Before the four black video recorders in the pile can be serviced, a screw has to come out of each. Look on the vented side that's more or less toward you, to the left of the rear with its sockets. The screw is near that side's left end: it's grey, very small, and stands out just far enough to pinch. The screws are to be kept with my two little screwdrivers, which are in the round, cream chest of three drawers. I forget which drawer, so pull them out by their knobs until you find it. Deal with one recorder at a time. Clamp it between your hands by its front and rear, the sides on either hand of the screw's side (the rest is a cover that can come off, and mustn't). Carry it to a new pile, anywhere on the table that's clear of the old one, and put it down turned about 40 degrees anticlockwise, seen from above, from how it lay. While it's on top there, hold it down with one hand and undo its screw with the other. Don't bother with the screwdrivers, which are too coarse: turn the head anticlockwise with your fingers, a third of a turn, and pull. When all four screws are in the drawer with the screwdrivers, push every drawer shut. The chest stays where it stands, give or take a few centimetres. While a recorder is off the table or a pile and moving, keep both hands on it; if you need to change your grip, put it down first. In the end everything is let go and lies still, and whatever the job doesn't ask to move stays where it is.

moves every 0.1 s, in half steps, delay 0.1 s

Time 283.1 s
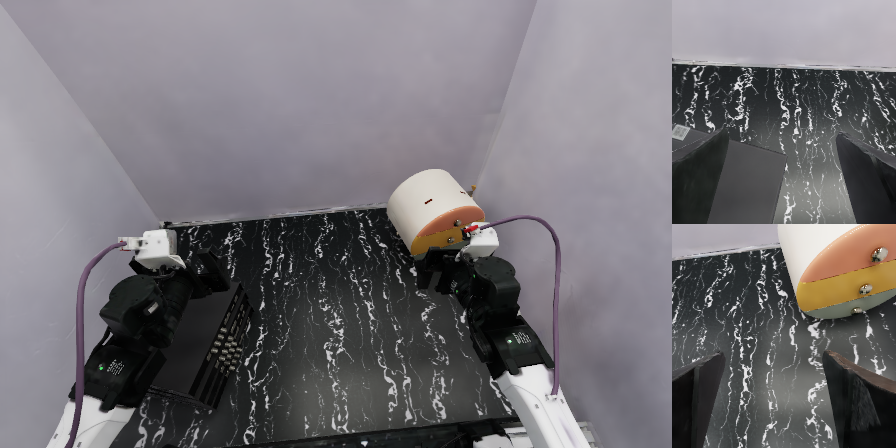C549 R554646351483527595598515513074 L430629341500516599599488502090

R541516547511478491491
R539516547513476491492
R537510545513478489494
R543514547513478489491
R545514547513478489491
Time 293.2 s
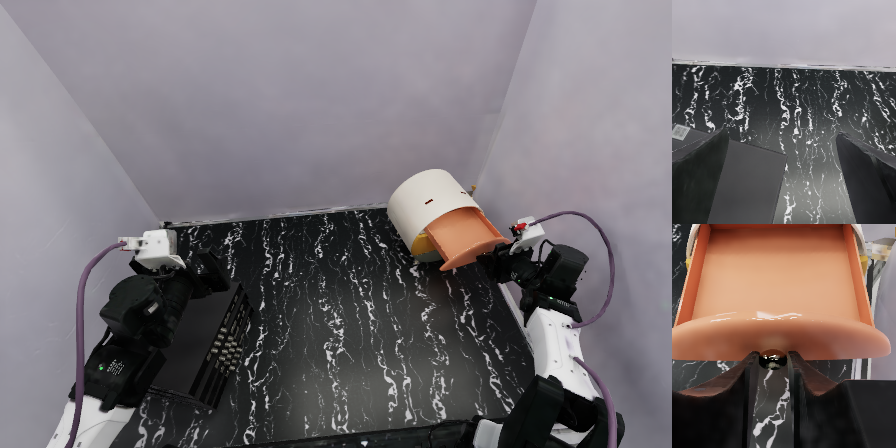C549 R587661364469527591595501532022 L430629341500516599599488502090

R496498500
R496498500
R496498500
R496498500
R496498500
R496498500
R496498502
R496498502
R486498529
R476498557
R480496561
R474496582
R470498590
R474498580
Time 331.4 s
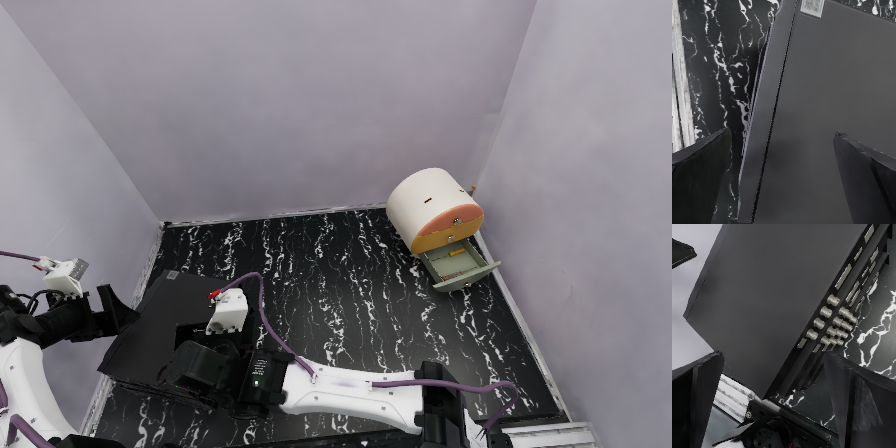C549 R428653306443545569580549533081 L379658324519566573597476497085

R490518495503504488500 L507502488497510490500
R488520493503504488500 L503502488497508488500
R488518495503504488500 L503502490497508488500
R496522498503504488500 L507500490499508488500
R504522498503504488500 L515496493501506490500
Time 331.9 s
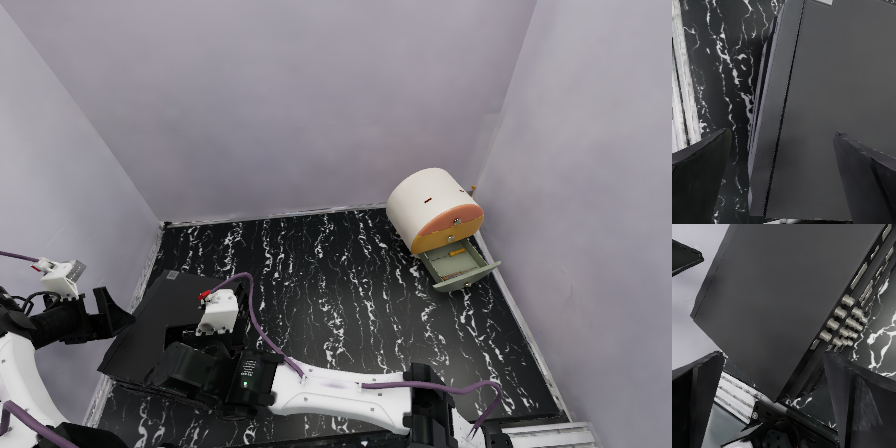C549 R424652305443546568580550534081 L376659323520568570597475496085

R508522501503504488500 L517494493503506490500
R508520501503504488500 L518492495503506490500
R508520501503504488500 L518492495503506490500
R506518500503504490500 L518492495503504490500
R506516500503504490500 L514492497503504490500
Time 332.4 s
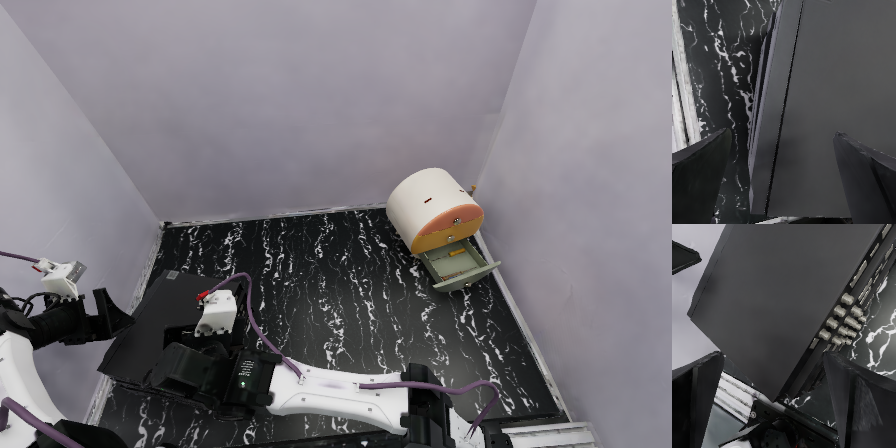C549 R425654304444547568581547533081 L378659322523568570596473494085

R504512500502504494500 L510494497503502492500
R504506502 L506496498
R504500502
R502498504
hold
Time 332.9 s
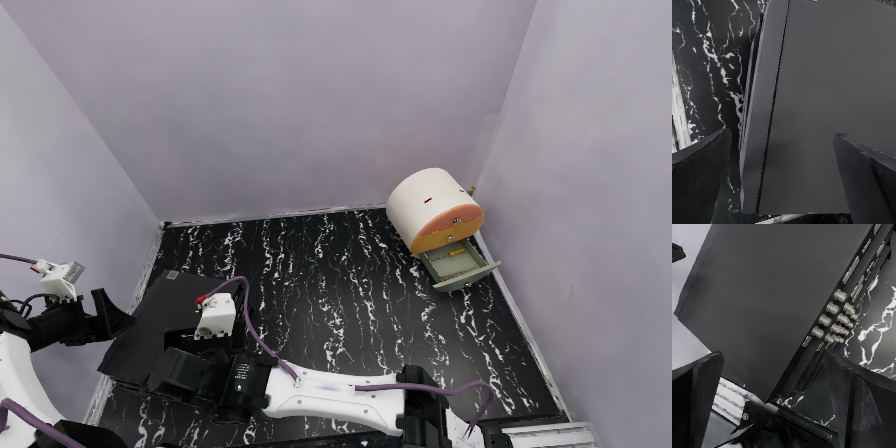C549 R425655304447548570583545533081 L379658322526566570595471493085

hold
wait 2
R497516518 L499522520496504500500
R494532536500502500500 L501540540492508497500
R490548551 L504558554490510493500
R488554559 L504560558488510493500
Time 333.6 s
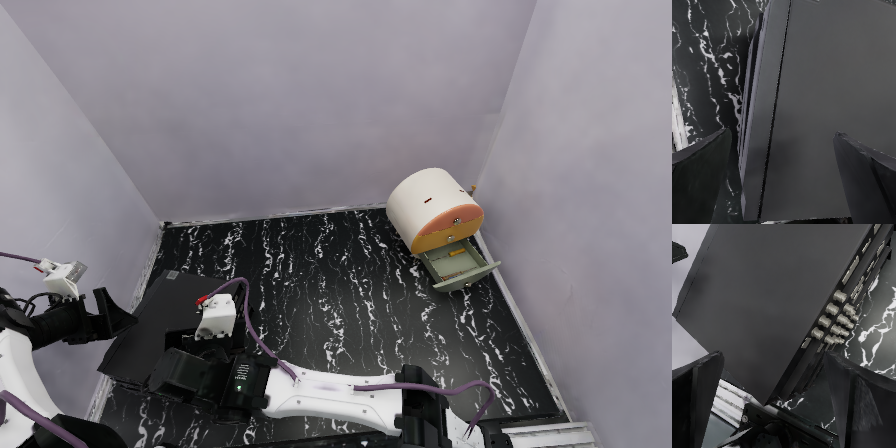C549 R425658307447547571583546531081 L379663326532567567594466490085

R488550553 L501544544492506497500
R483552541 L504536530492502497500
R480548525 L505528520494502498500
R479542519500494498500 L509526517492502495500
R485538517 L507524513492500495500
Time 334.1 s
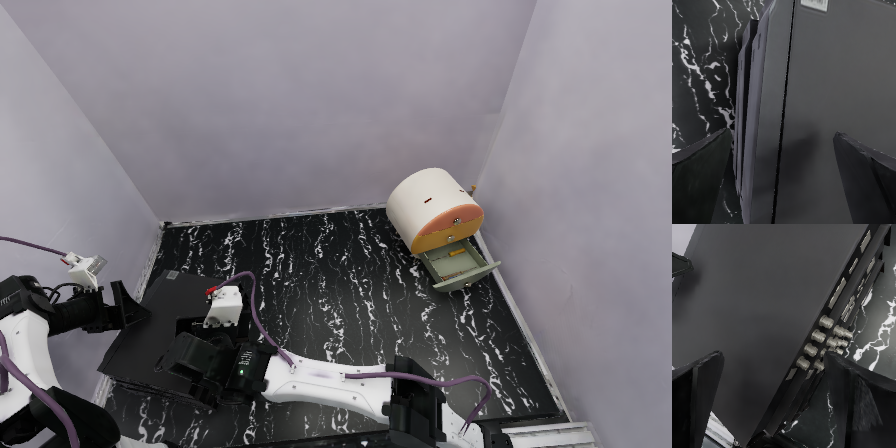C549 R423663313448547572583546530081 L380669331536568563592462488085

R487536517 L511520509492500493500
R487532515 L514514505494500494500
R485532513 L516512501494500494500
R487530511500494498500 L518512501495502492500
R483528511 L518512501496502494500
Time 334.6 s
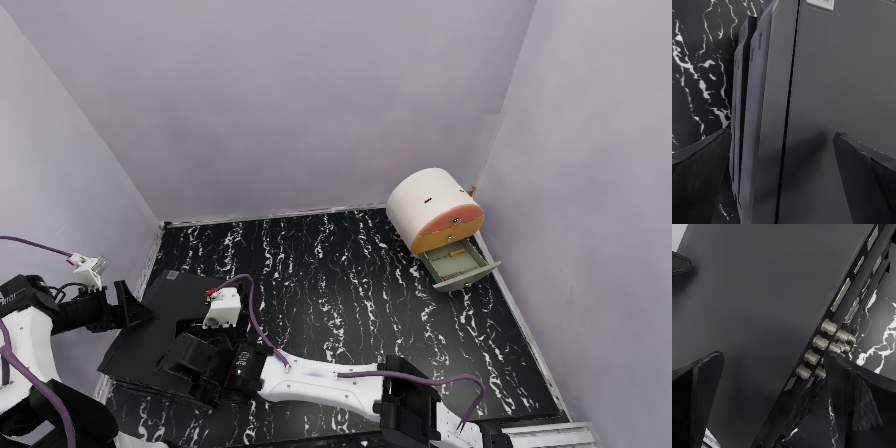C549 R421667315449547572584546530081 L380671331538569562591459489085

R483522513 L518512501496502494500
R483522513 L518508501496502494500
R487520511 L518508501496502494500
R489510511 L518508501496500494500
R489496511 L518508501496500494500
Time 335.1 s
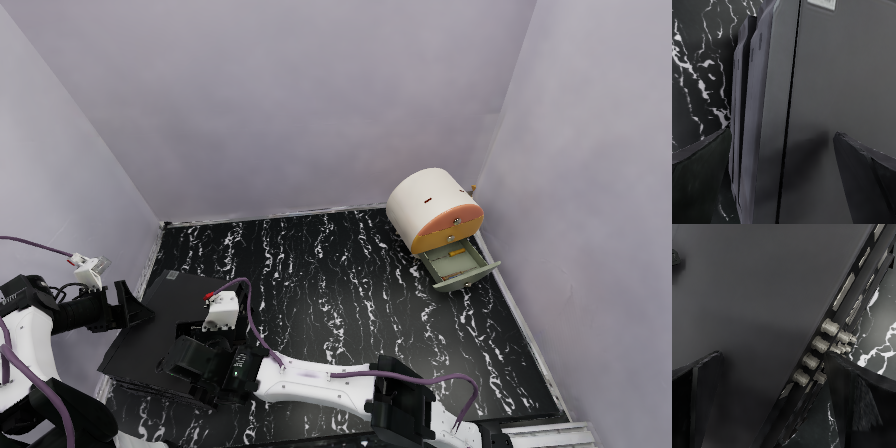C549 R420671315449548571584545530081 L381671332539569561590458489085

R491494511 L516508499496500496500
R491494511 L508504501
R491494511
R491494509
R492496505
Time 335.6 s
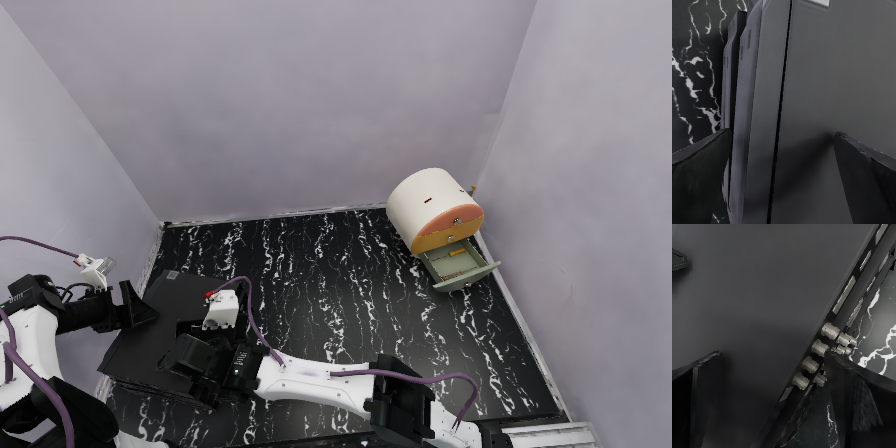C549 R420671316448548571584545531081 L383672331541569560589456490085

R494498500
R496500496
hold
hold
hold
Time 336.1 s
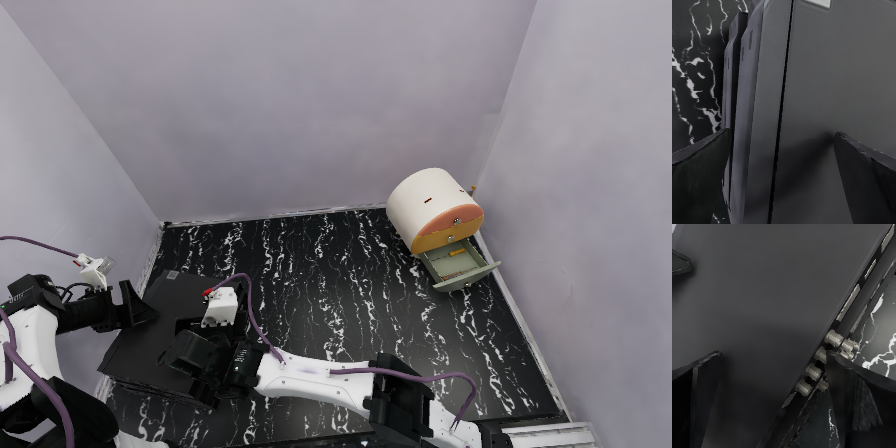C549 R419670316447548570583545532081 L383672332541569560589456490085

R490500499 L510500497500502498500
R478502502 L520500493
R470492498500500506500 L535496488497502490500
R470484492497498512500 L545490485495502482500
R467466488499496522500 L553482484494504478500
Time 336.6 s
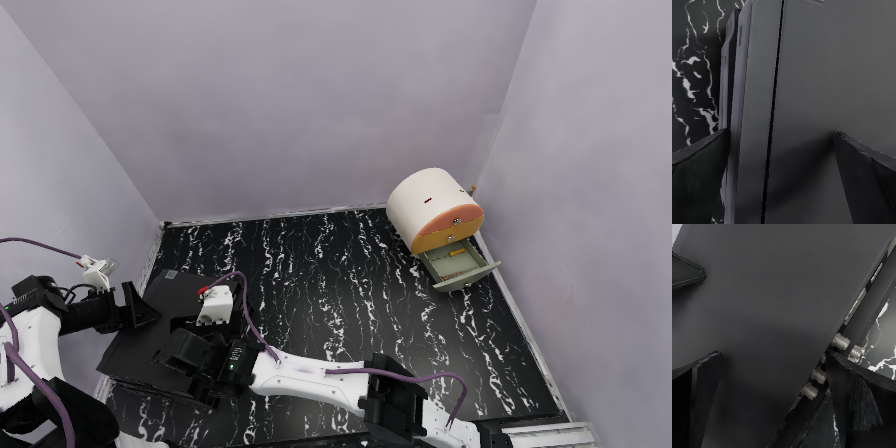C549 R417670317448547571583545532082 L384673331541569560589456490085

R461448489498496530500 L561476484494506474500
R470444502500494530500 L566474478494500472500
R475438514502494530500 L570474475494496470500
R481438519502490530500 L572474473496490470500
R481438519502486530500 L574476471496486468500
R484436523500480532500 L576476467498478468500
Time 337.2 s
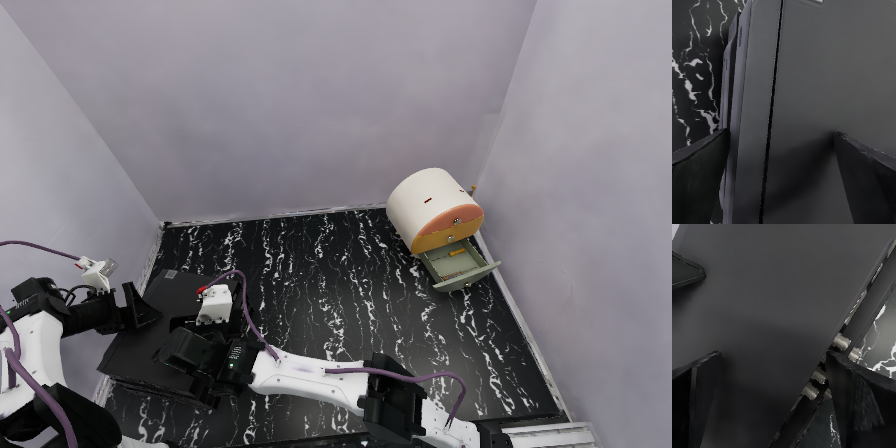C549 R418670319446548570583543535082 L385673331536567565590457493086

R486434525498476532500 L579478465498472468500
R486432531498470532500 L583478466500466468500
R484432533498464534500 L582478472502462468500
R480432529496458534500 L583478482506458468500
R475430516496450532500 L581478491510454473500
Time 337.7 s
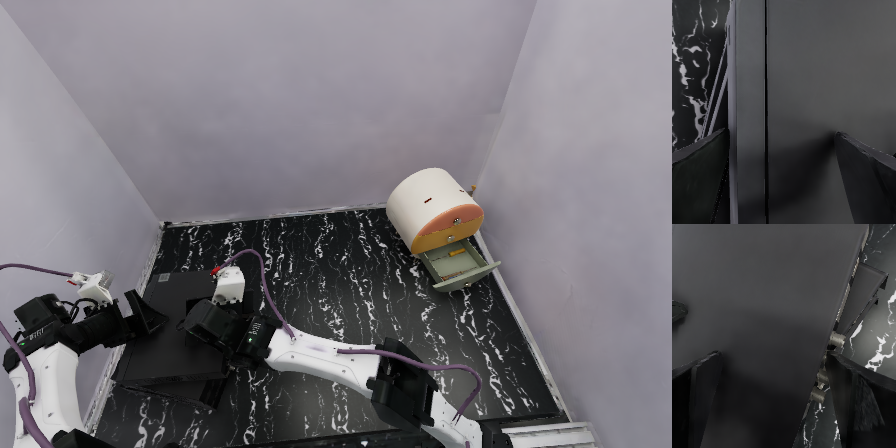C549 R424671333442550565581543540083 L391672326520563575589456513087

R470426502496446530500 L574476499514452475500
R463426485496442530500 L564476504515452479500
R456428471496442528500 L553472512517454481500
R452428463494444528500 L543470517517456483500
R447430456494448528500 L535468520519460485500
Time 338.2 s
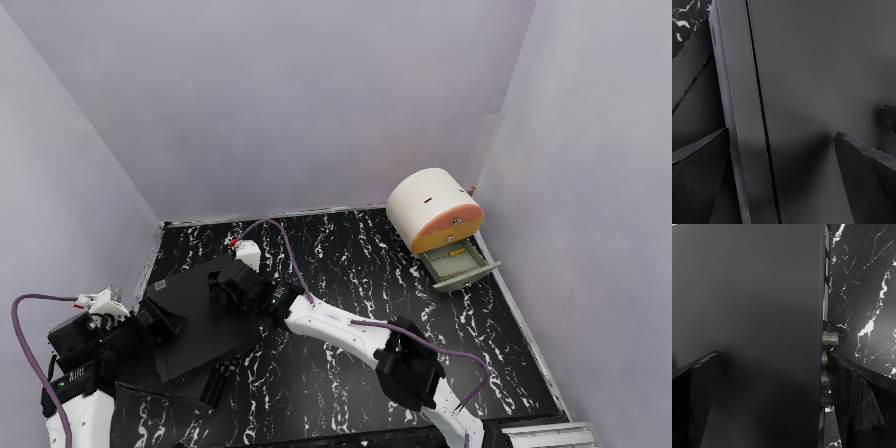C549 R428671343435552555576543549083 L401672324501559581582454533087

R443432450494452528500 L528466524521464487500
R442432442494454528500 L522464526521470489500
R442434436494456526500 L518462525521474489500
R450452438491462519500 L508476525515480491500
R460472441487468515500 L501488522509484493500
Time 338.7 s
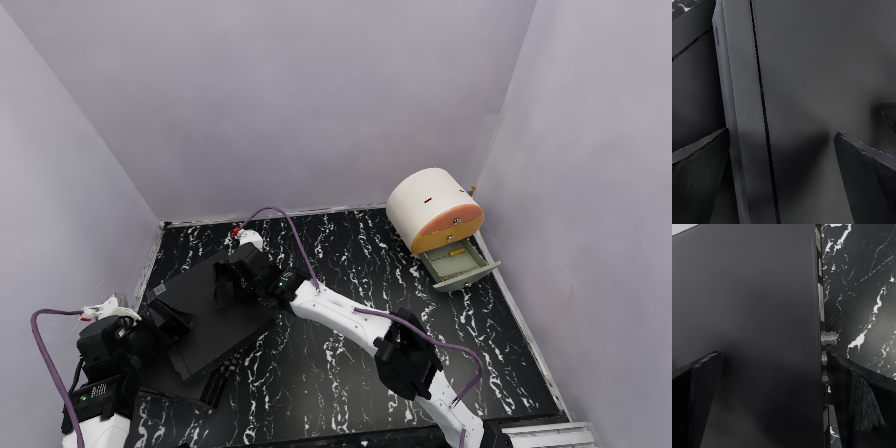C549 R429671347430554548571543555083 L404672323487557581575452546087

R469480450487476511500 L493496520504486496500
R479488458489480509500 L489500517502488498500
R480490463489484507500 L487502515502490500500
R486494469491486507500 L481502511502490502500
R492494475492488505500 L480504507502492502500
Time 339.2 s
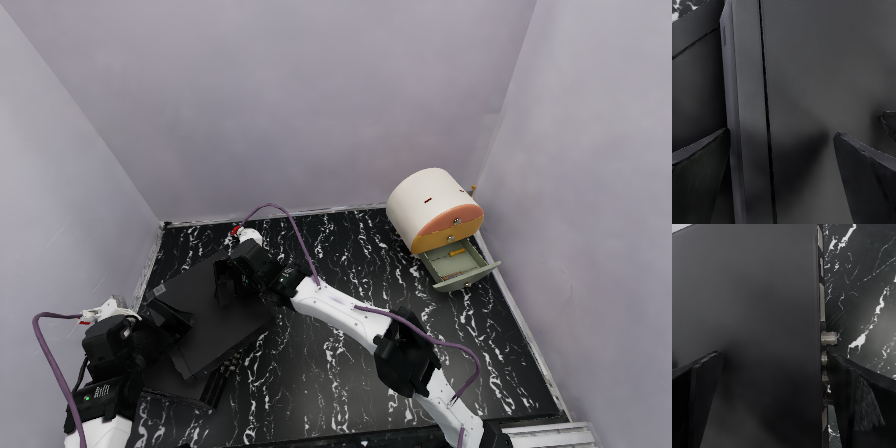C549 R429671347429554545570545556083 L403672324483558580572451550085

R495496480492488505500 L476506504500492504500
R497498482494490506500 L474504502500492504500
R501500488494492504500 L472502502500492504500
R505502490496494502500 L470502500500490506500
R507506492496494502500 L470506500500492506500
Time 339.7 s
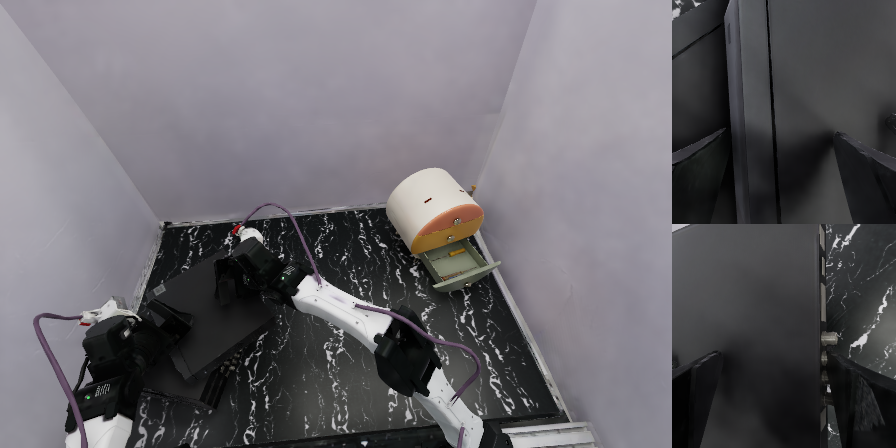C549 R429671347428554543568546557083 L402673323483559579571451551085

R507508490496494502500 L470508498500492506500
R507508488496494502500 L472504500501494508500
R507506488496496502500 L472502500501494508500
R507502488 L472502500499492510500
R505498490 L474502500499492510500
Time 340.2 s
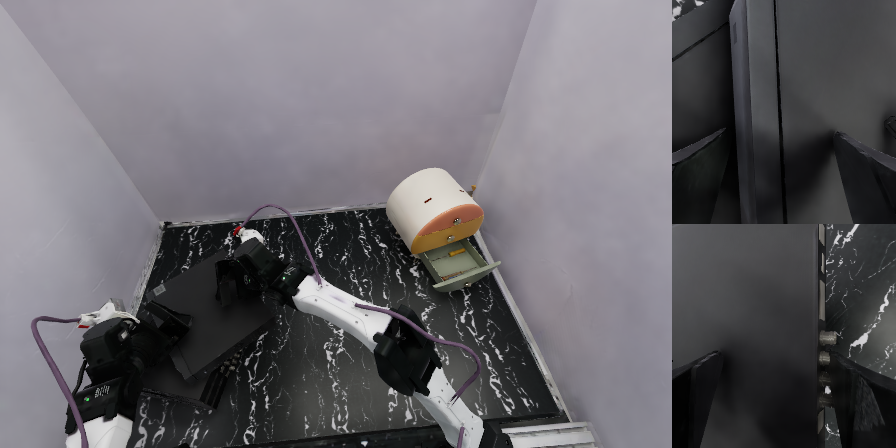C549 R429672347427554542567546557083 L402674323484558580570450550085

R507496490 L474500500499492510500
R507498488 L474502500499492510500
R507496488 L476502500499492508500
R507496488 L480502501498494506500
R507496490 L484502501498494506500
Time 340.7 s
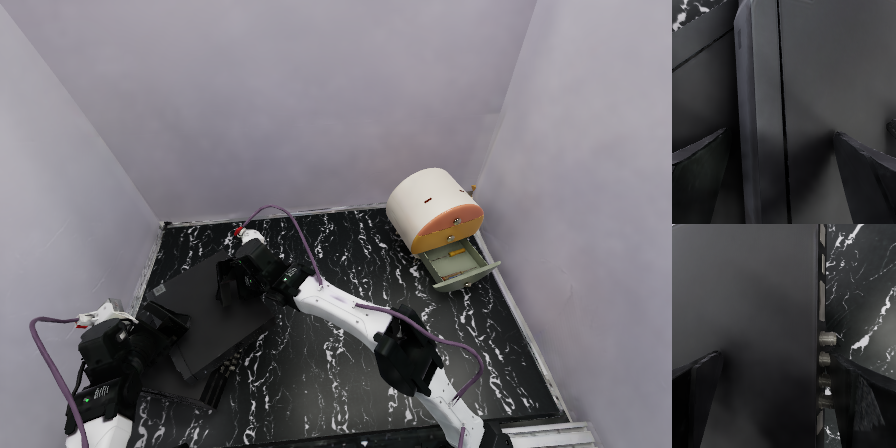C549 R429673347426553542566547558083 L400674323482557580571451551085

R505496490 L490502499498496504500
R505496490 L492502499
R505498492 L494502500
R504496494 L496502500
R502498498
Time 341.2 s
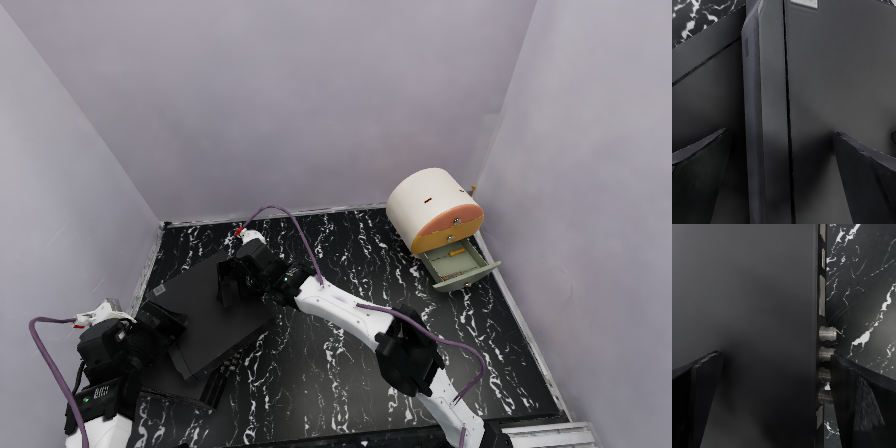C549 R430673346426555540567547558083 L399673323480557580571453552085

hold
R500496504
R500496504
R500496504
R498496502
R498496502
R498496502
R500496504
R500496504
R499496510502494500500 L510502501500492498500
R499496516502486500500 L518502503500486498500
R493496510502486502500 L522502505498486498500
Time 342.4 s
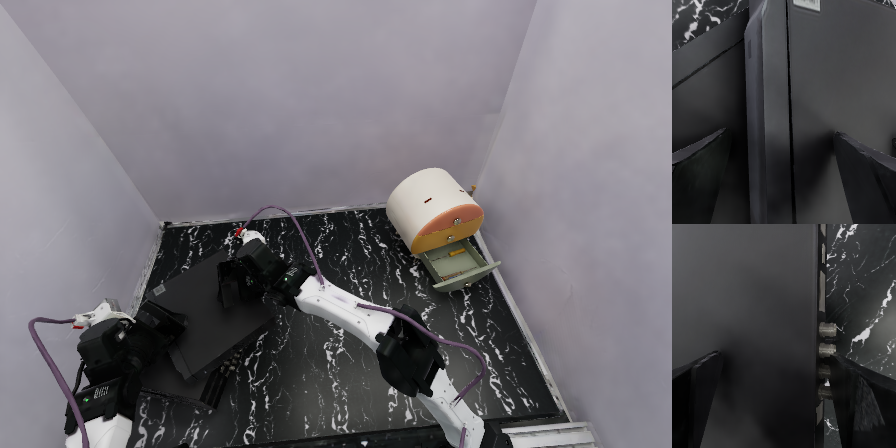C549 R430671346426555538565548558083 L399673324475557579569453555085

R485496507502488502500 L525506510498492498500
R480512501502492500500 L525506512
R474518494502494498500 L529504512
R465520478500490500500 L535498516503508492500
R460524467498486502500 L539494519507512488500
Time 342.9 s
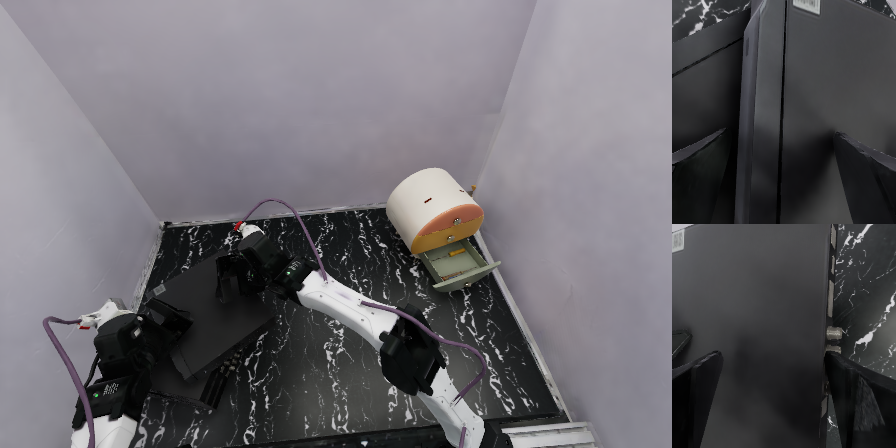C549 R430668346424553537564549560083 L401673325471556577567454559085

R453522457496482504500 L543490521507516486500
R453522457496482504500 L539490519507516488500
R451514459498482506500 L535482518511516491500
R451504461501482510500 L533476518513516493500
R454504467501484508500 L531476518513514493500
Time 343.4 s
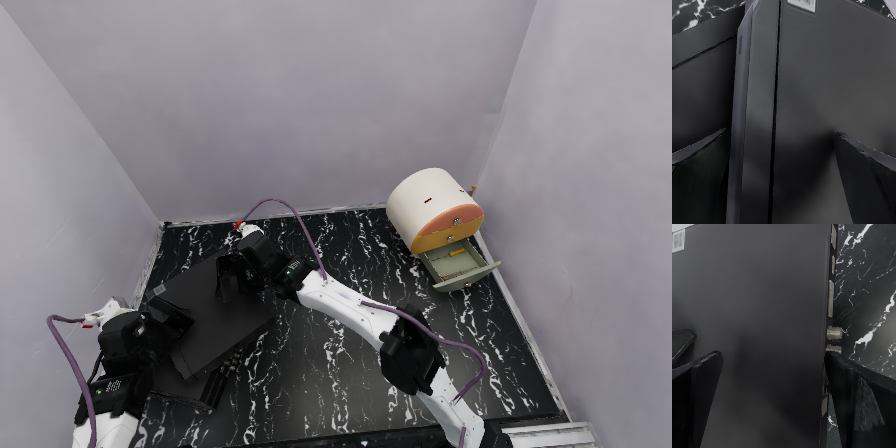C549 R430668346424553537564549560083 L401673325471556577566453559085

R458504471502486506500 L529478518510514495500
R461504477502486506500 L527480518508514495500
R465504482502488506500 L527480516508512495500
R467504486502490504500 L525478516508512495500
R471504490504492504500 L523476514510512497500
R469504490504492504500 L523478514508512497500
R469508490502492504500 L523478514508512497500
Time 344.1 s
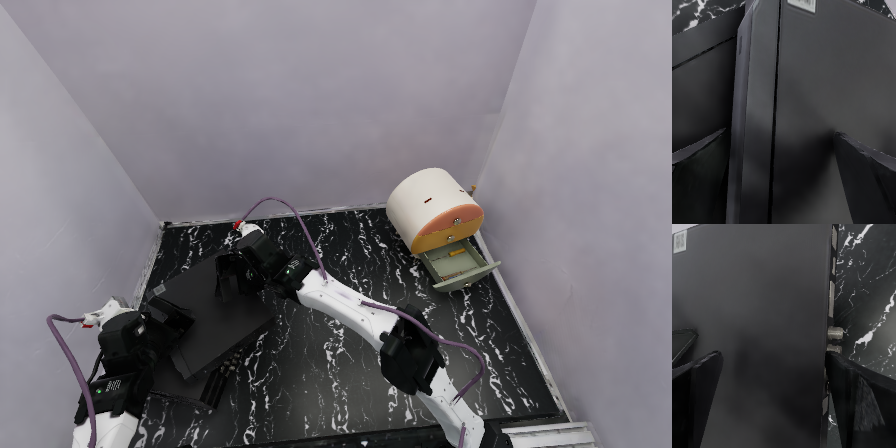C549 R430667346424553537564549560083 L401673326471557577566453559085

R469508488502490504500 L523480514508512495500
R469508488502490504500 L525480514508512495500
R469512490502492504500 L525480514508512495500
R469512488502492504500 L523480514508512495500
R471512490502492504500 L523480514508512495500
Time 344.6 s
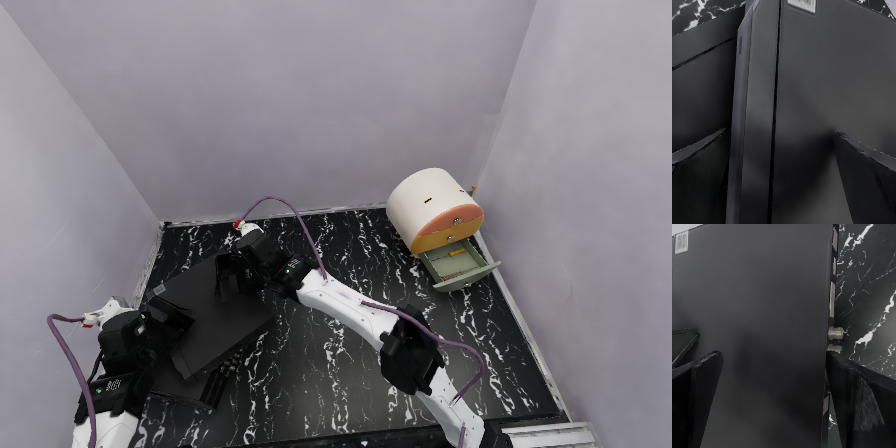C549 R430666346424553537564549560083 L401673326471557577566453559085

R473512488502492504500 L523482514508512495500
R477510486502492504500 L523482514508512495500
R479510483500492504500 L521482513508510495500
R481510481498492504500 L521482513510510495500
R483508481498494504500 L519482513510508495500
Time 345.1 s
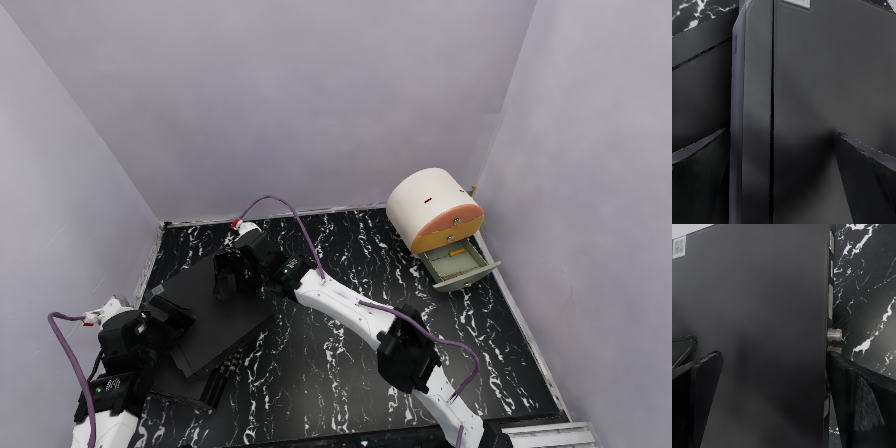C549 R429667348424552539563547562083 L402673326472557577567454558086

R483508479496494502500 L517482513510508495500
R486508477494492502500 L517482513510508495500
R486508475494492502500 L517482513510508495500
R486508475494492502500 L515482513510506495500
R488508475494492502500 L515484513510506495500
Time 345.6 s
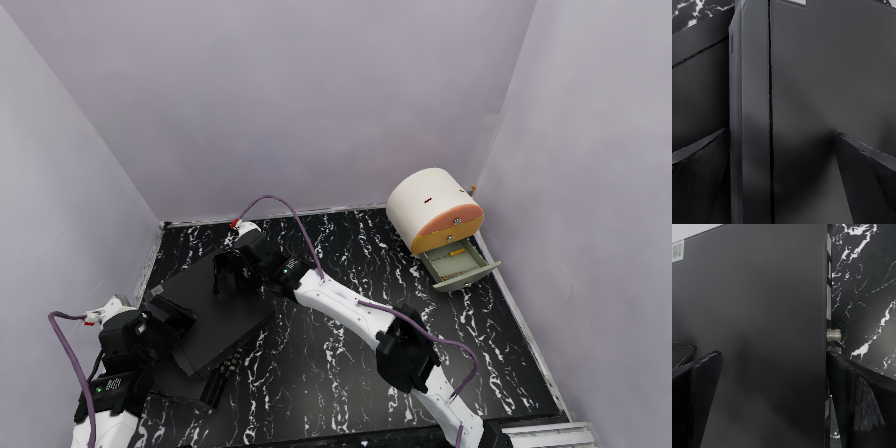C549 R428667348424551539563546562083 L402673326472557577568454558086

R488508475494492502500 L515484513510506495500
R488508473494492502500 L515484513510506495500
R488508473494492502500 L515484513510506495500
R488508473492492501500 L515484513510506495500
R488508473492492501500 L515484513510506495500
R488508475492492501500 L515484513510506495500
R488508473492492501500 L515484513510506495500
R504514494492492499500 L502488502506502494500
R521518515492492499500 L489492491504500494500
R534524530492492497500 L479496483502498496500
R543528541492492495500 L472498476500496498500
R551532550494496494500 L468502472498492502500
R551532548497502492500 L468508474496490504500
R549526547499506490500 L467512478492488505500
